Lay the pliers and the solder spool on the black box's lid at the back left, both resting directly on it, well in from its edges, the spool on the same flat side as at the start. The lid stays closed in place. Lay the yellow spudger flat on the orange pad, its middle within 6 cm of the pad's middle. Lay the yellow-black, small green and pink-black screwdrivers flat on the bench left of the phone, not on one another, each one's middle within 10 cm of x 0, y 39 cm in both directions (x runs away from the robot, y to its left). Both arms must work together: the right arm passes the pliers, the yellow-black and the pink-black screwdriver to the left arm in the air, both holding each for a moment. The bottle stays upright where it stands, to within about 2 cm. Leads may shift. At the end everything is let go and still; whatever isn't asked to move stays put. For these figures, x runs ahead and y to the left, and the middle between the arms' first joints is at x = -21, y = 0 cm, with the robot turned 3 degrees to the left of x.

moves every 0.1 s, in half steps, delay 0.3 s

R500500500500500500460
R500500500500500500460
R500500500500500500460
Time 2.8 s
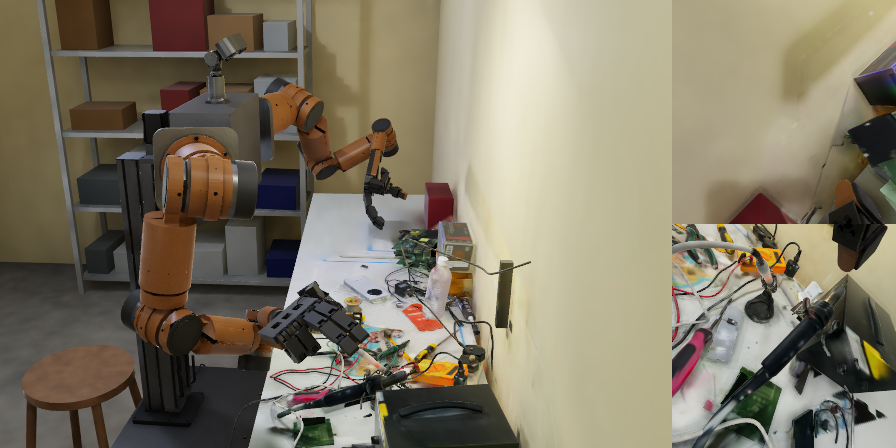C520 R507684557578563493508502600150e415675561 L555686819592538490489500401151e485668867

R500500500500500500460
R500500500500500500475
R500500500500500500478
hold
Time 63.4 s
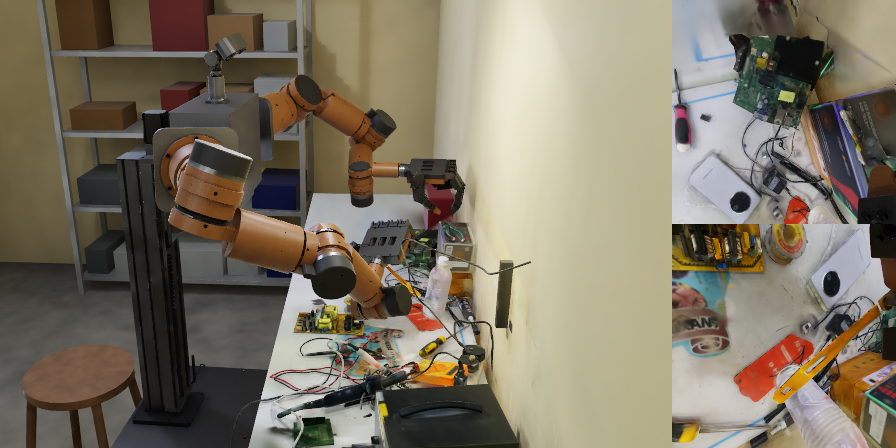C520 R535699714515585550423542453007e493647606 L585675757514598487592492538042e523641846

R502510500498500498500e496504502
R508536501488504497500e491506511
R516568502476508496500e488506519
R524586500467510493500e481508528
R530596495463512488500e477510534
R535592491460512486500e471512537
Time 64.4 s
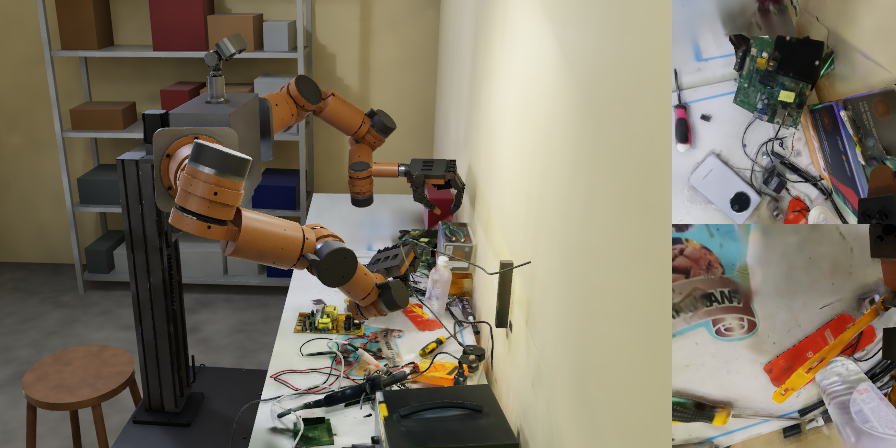C520 R545725712529595515420532449007e487650614 L585675757514598487592492538042e523641846

R518518498481504488500e483506516
R510508501489502493500e491504509
R504502502e494502505
hold
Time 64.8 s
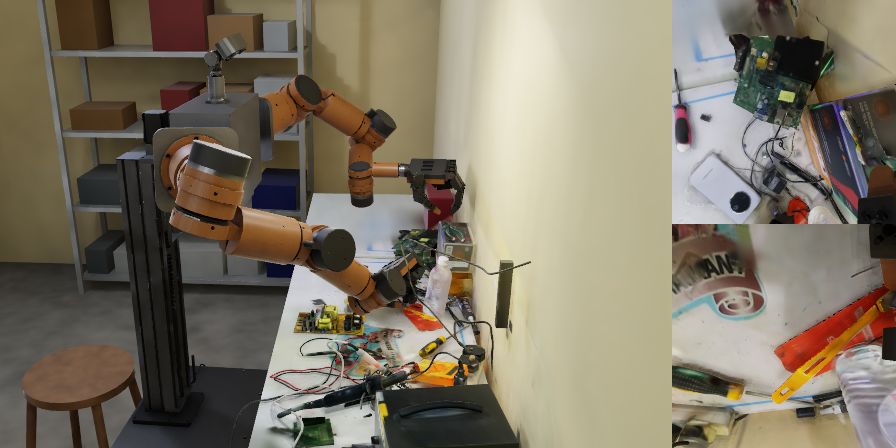C520 R551735709540591492420530447007e483651619 L585675757514598487592492538042e523641846

hold
hold
hold
R498500500500500500520
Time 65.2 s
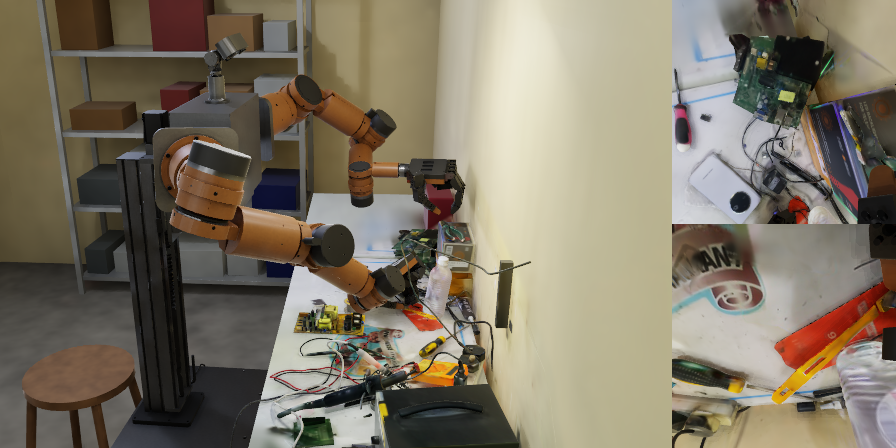C520 R552735709542590489421530447007e481652620 L585675757514598487592492538042e523641846

R498500500500500500520
R500500500500500500506
hold
hold
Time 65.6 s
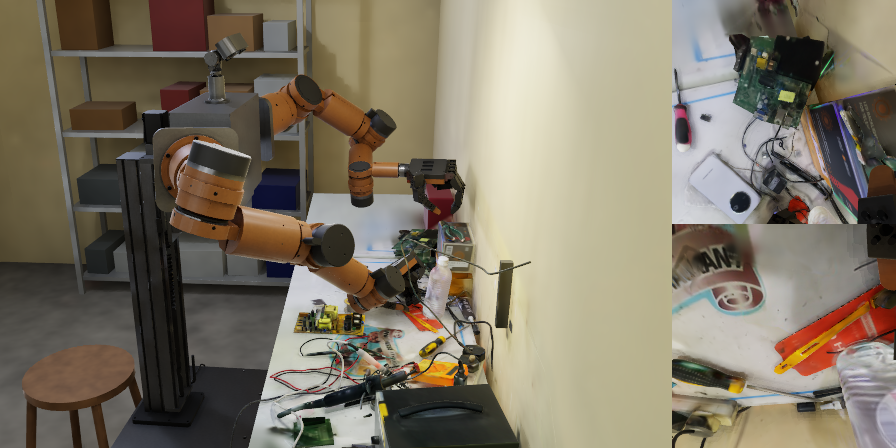C520 R552735709542590489421530447024e482652620 L585675757514598487592492538042e523641846

hold
hold
hold
hold
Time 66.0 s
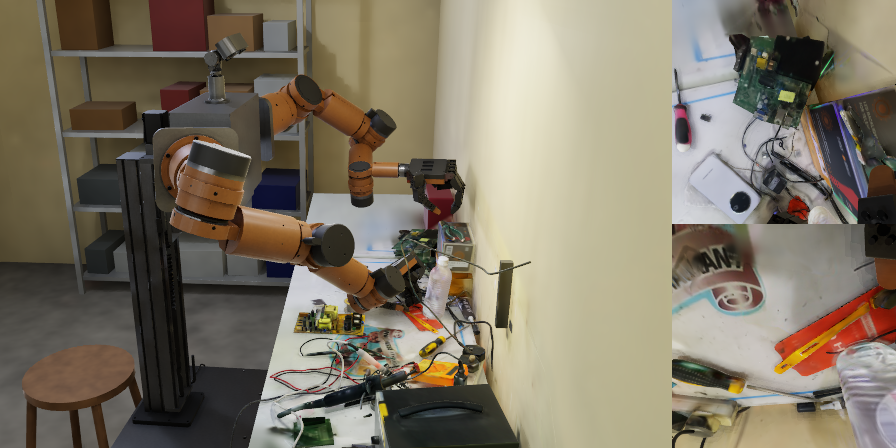C520 R552735709542590489421530447026e482652620 L585675757514598487592492538042e523641846

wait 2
R500496500502498498500e502502496
R500486502506492495500e507502489
R496474500510484495500e514502481
R491464495511476493500e523498470
R489458487513472491500e527500463
R480458476513468491500e526502459
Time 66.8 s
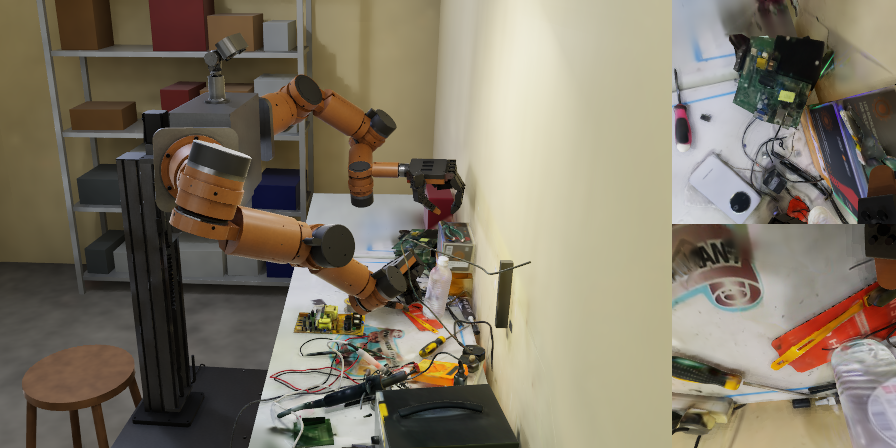C520 R552733710544590494424533444026e482652619 L585675757514598487592492538042e523641846

R470462465511464493500e526500455
R468468455510466495500e524500456
R465478447506468495500e522498458
R469484449502472498500e518498462
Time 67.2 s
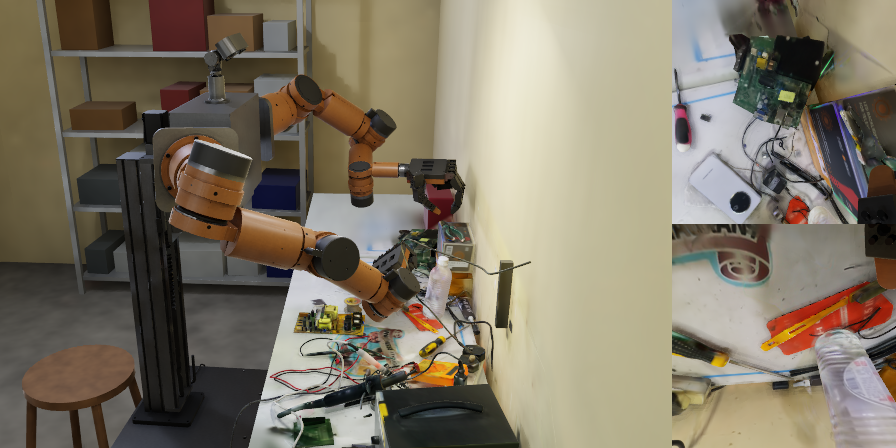C520 R547724707549586514442544431026e488652611 L585675757514598487592492538042e523641846

R476490456500480498500e513498471
R485494471502488498500e506500481
R497496488e501502494
R500504496
